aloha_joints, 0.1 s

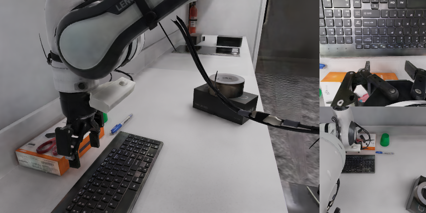R joints -26 35 24 -93 -14 126 3, 687 -56 43, 0 5 -100, 0 100 5, 78. Camera 400 334 380, 24 -87 -42, -96 -27 0
[-0.452, 0.610, 0.424, -1.618, -0.244, 2.192, 0.050, 0.95]

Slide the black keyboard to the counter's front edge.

[-0.415, 0.633, 0.410, -1.581, -0.272, 2.177, 0.077, 1.00]
